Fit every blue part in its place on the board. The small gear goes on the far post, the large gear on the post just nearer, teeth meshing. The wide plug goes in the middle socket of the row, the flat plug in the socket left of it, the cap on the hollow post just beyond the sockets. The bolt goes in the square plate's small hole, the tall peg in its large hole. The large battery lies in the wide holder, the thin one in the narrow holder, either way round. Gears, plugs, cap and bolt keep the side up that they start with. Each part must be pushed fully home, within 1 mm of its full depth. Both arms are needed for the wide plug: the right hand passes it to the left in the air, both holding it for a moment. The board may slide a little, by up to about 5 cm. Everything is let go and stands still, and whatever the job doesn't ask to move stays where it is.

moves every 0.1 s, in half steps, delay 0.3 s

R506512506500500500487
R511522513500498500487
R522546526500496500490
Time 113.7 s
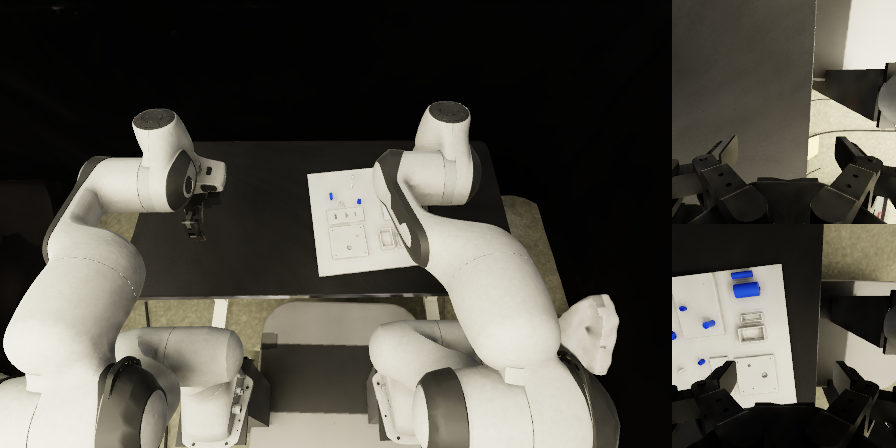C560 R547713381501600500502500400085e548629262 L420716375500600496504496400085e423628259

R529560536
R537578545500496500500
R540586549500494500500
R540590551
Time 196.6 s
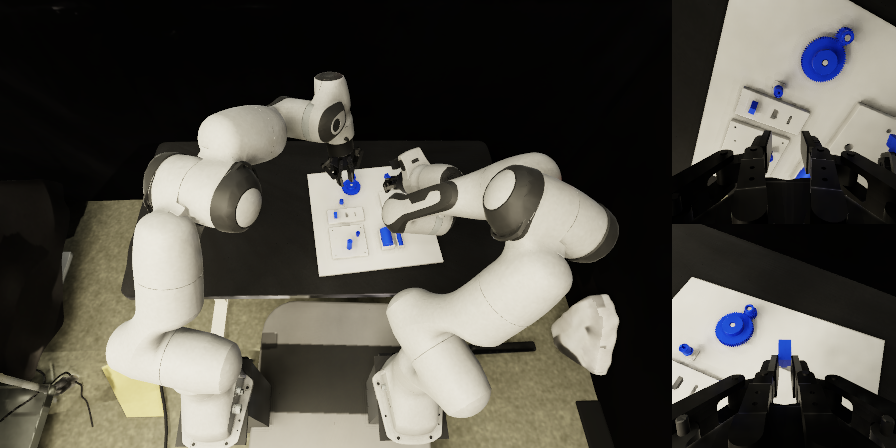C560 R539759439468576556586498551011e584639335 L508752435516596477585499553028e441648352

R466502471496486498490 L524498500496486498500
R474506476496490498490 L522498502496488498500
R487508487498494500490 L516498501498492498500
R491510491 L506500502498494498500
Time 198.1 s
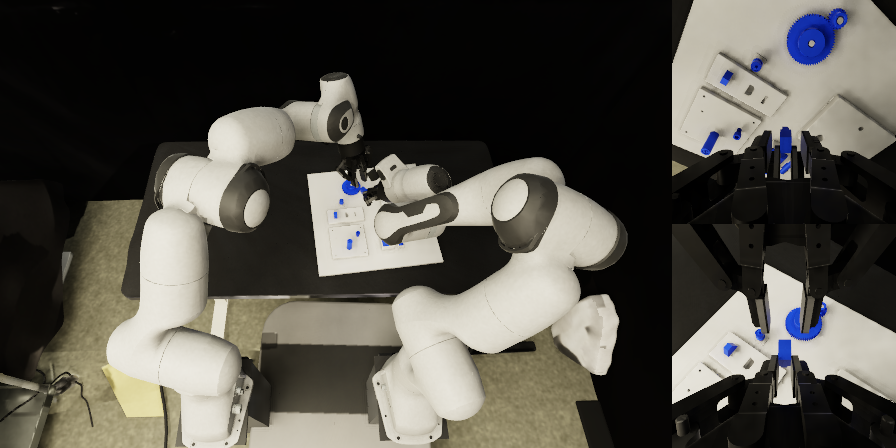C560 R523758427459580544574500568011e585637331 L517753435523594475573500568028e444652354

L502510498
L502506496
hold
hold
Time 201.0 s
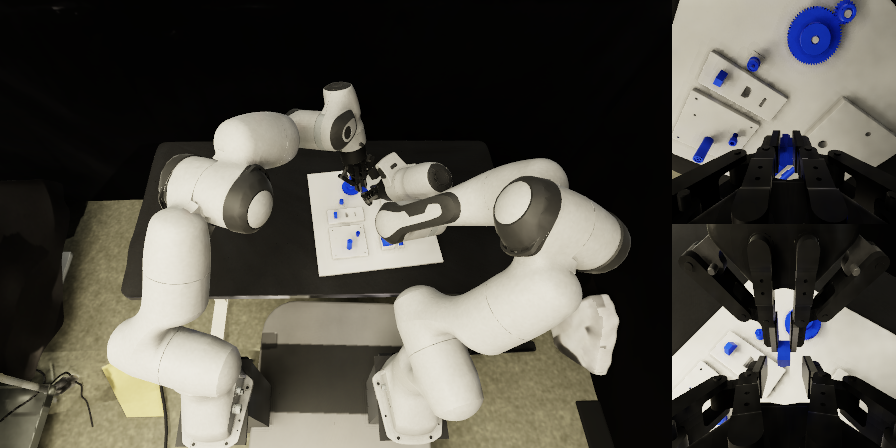C560 R524756427459580544573500568032e586637328 L519758433523594475573500568012e445653355

R551454490 L473522484508534505490
R559464492 L473520484508536503490
R565474493 L473520484508536503490
R564476497 L473522484508534503490
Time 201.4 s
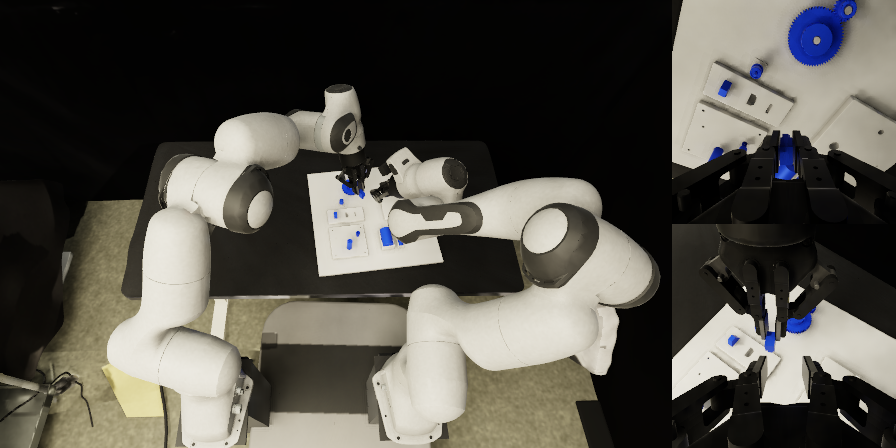C560 R531747423460580544574500568032e592636314 L516761432518595475581499558012e445652355

R566486497 L475526484508534505490
R564490499 L477526486508536505490
R552498498 L487530491508530503490
R542502499 L492536495506524502490
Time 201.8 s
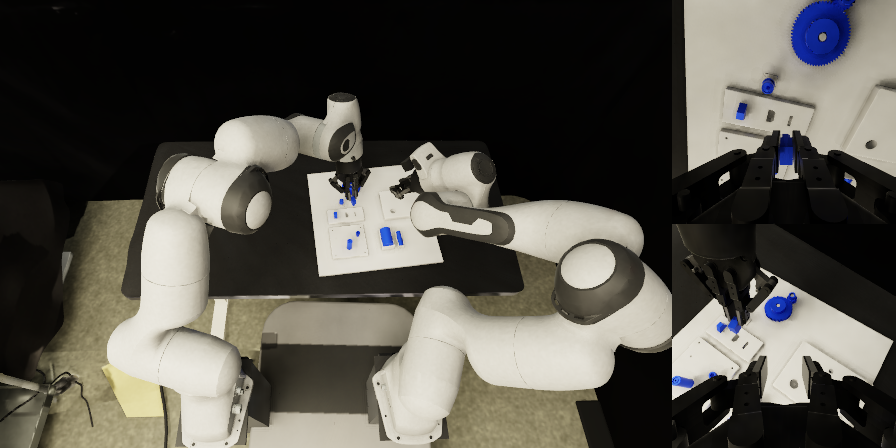C560 R545741423460580544574500568032e601641301 L511765429510597477594499534012e445651354

R522508498 L496538498502512502490
R512510499 L500536502
R502508500 L500524504
L500514502
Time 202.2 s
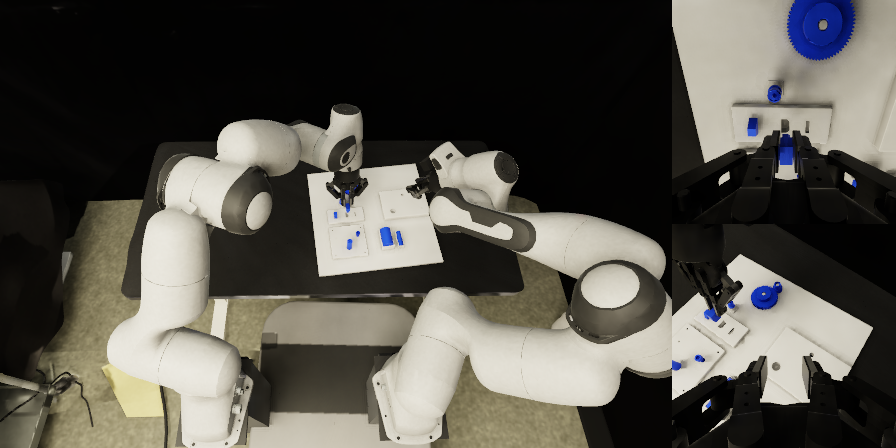C560 R555741422460580544574500568032e606645295 L508772427503598480599500515012e445652354

L500506500
L500502502
hold
hold
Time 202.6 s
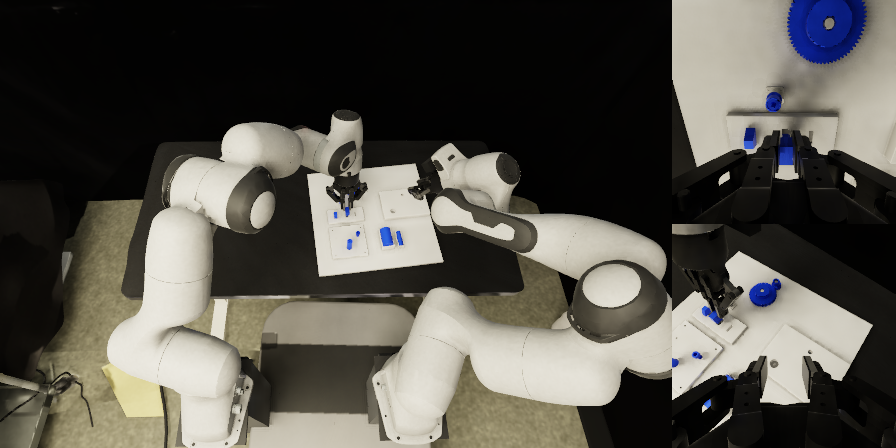C560 R556742422460580544573500568032e607646295 L508776427503598480599500514012e446654355

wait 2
L500504500
L500506500
L500504502
L500502502
hold
L500502498
hold
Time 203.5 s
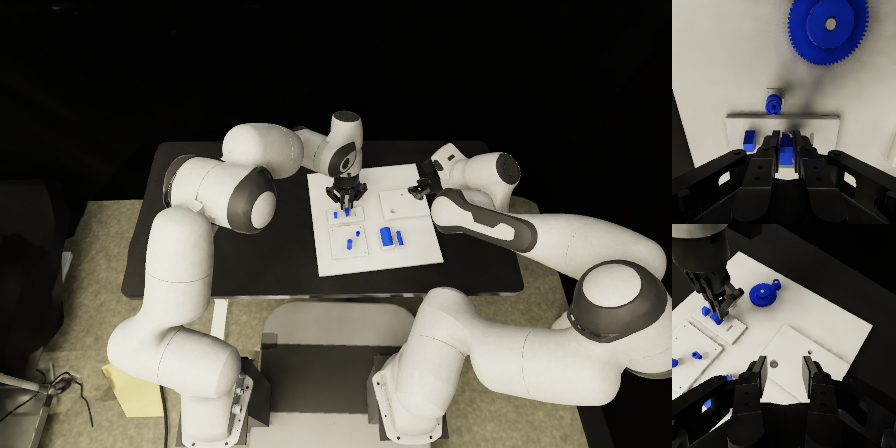C560 R556742422460580544573500568032e607646295 L508777427503598480599500514012e446654356

L500502500
L500502500
L500504500
L500506500
L500506500
L500504500
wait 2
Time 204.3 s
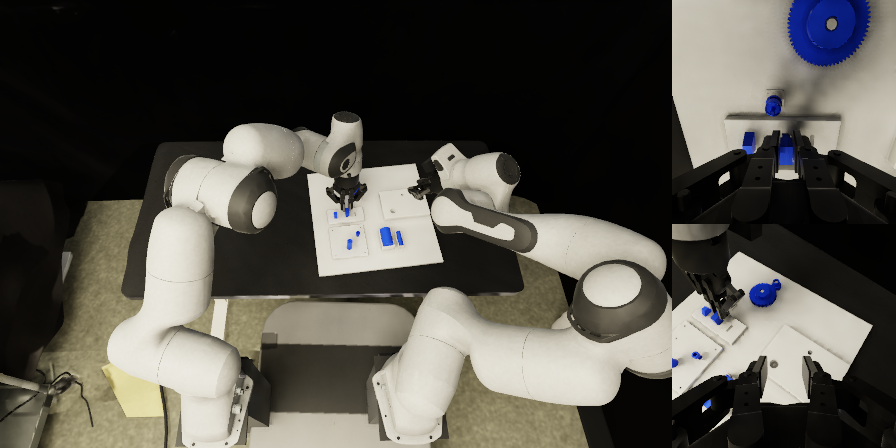C560 R556742422460580544573500568032e607646295 L508778427503598480599500514012e446655356

hold
L500506500
L500510500
L502510500
L502508500
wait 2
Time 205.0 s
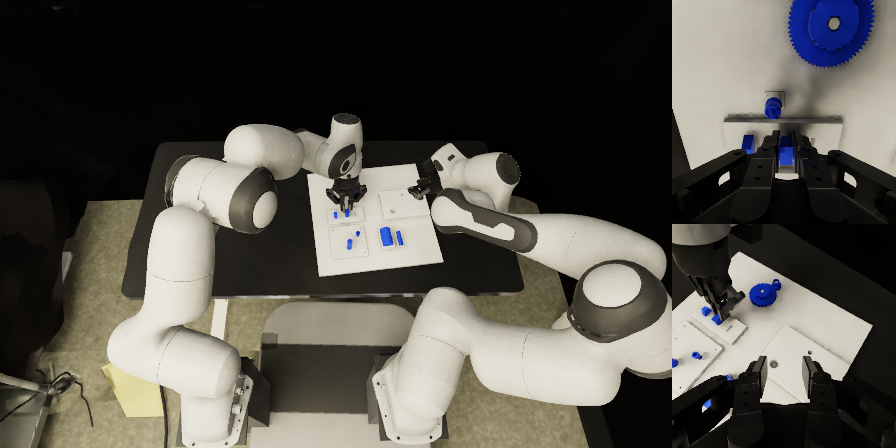C560 R556742422460580544573500568032e607646295 L508779427503598480599500514012e447655356

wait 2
L500502502500500500514
L500500502500500500512
L500500500500500500512
hold
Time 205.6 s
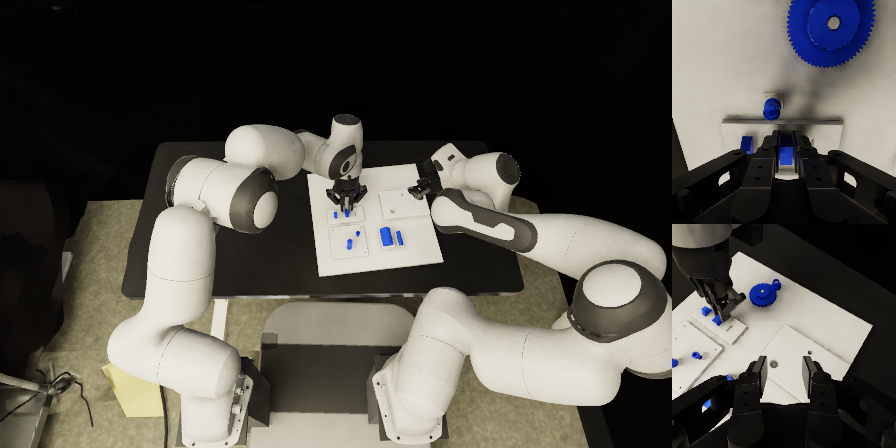C560 R556742422460580544573500568032e607646295 L508780427503598480599500514012e447656357

L500496500
hold
hold
hold
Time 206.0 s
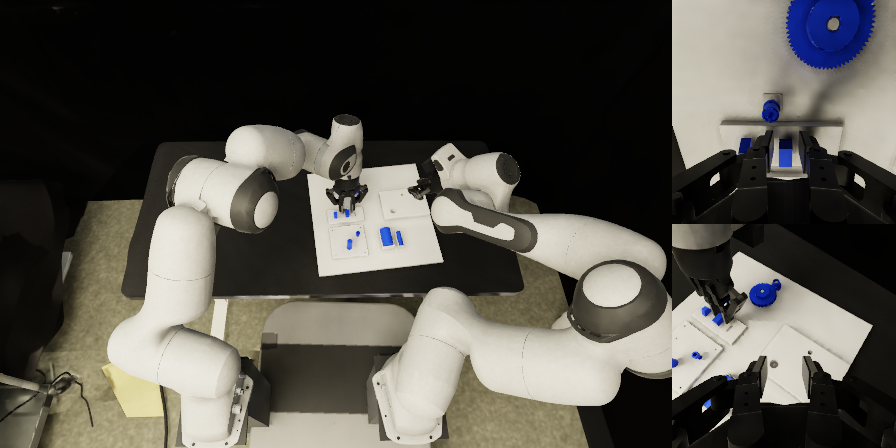C560 R556742422460580544573500568032e607646295 L508780427503598480599500514024e447656357

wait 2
L500492498
L500484498
L500466500
L500454500
L500446498
L500444498
L500454498
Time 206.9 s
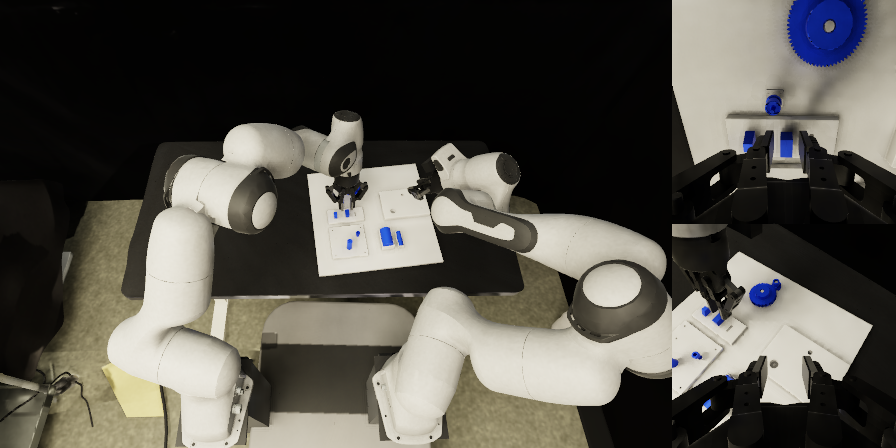C560 R556742422460580544573500568032e607646295 L508775427502598480599501514024e446654355

L500464498
L502480498
L502488500
L502496500
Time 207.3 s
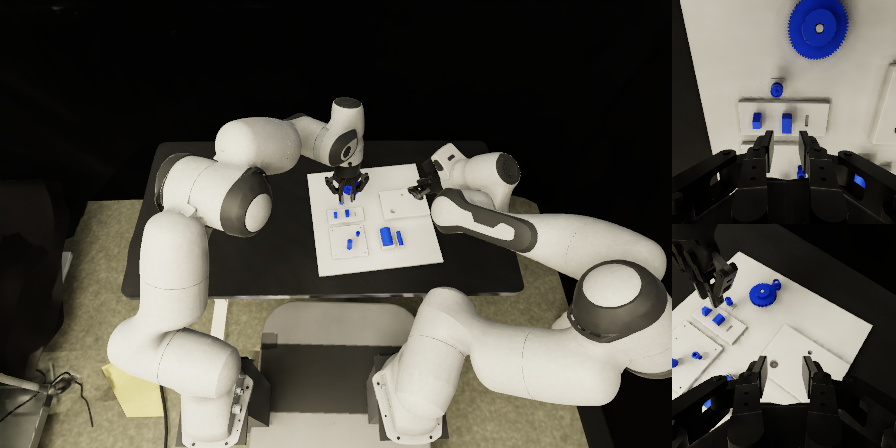C560 R556742422460580544573500568032e607646295 L508765427502598480599501515024e445649352

hold
hold
hold
hold
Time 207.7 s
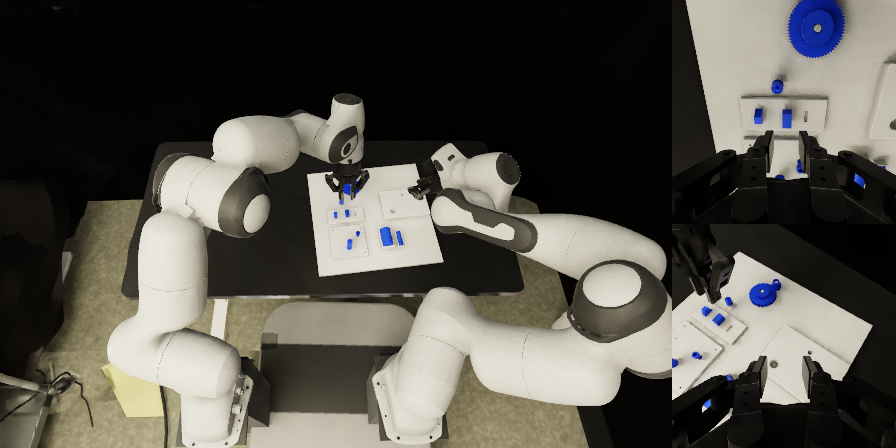C560 R556742422460580544573500568032e607646295 L508763427502598480599501515024e445648351

hold
hold
hold
hold
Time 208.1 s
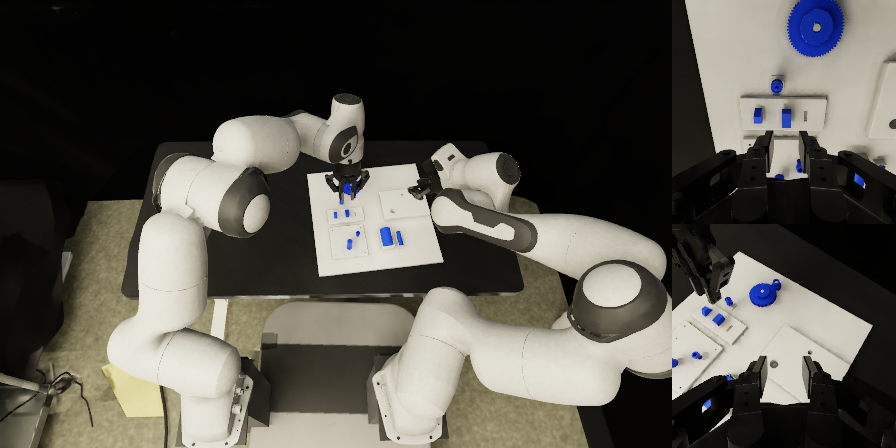C560 R556742422460580544573500568032e607646295 L508763427503598480599500514024e445648351

hold
hold
hold
hold
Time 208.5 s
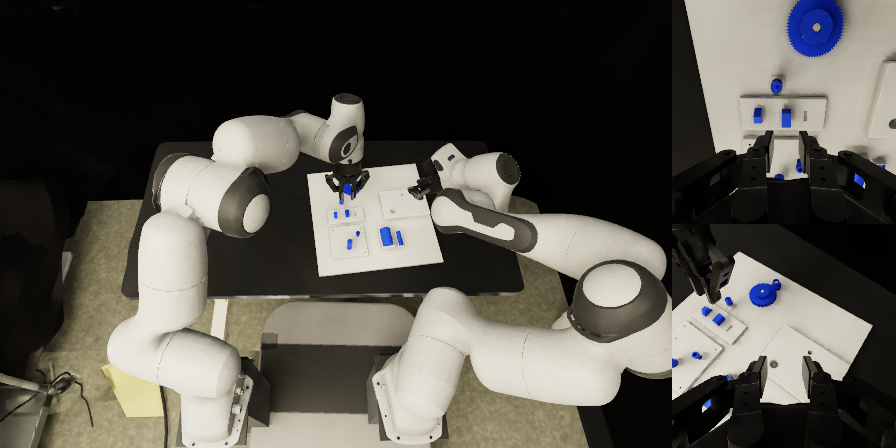C560 R556742422460580544573500568032e607646295 L508762427503598480599500514024e445648351

hold
hold
hold
hold
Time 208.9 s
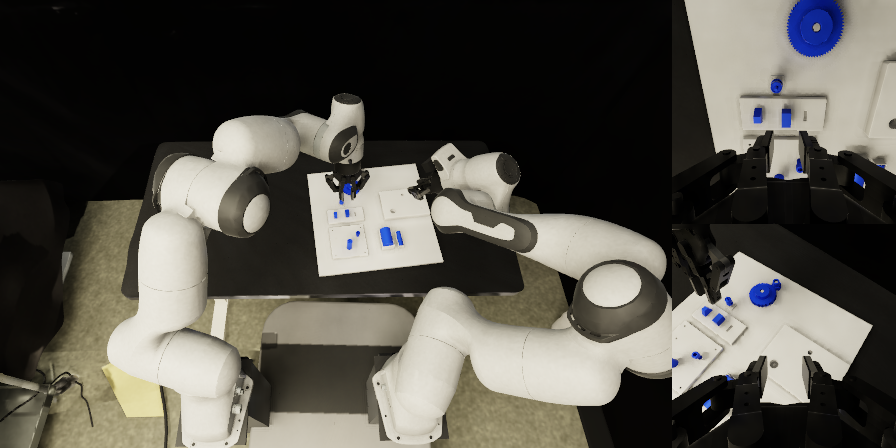C560 R556742422460580544573500568032e607646295 L508762427503598480599500514024e445648351

done
